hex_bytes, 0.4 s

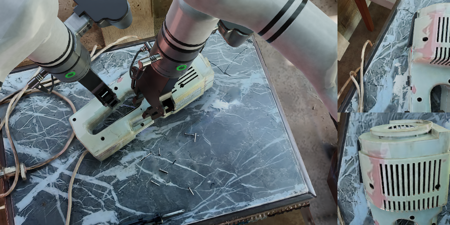R -39 698 295, -29 95 -7, 54 11 -83, 24. L -107 700 322, 15 97 16, 67 2 -75, 41. Camera 790, 0 93 38, 100 0 0

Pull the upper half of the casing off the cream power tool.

81B7EC80A7F67FC7DC9E780080582F8008008005C0
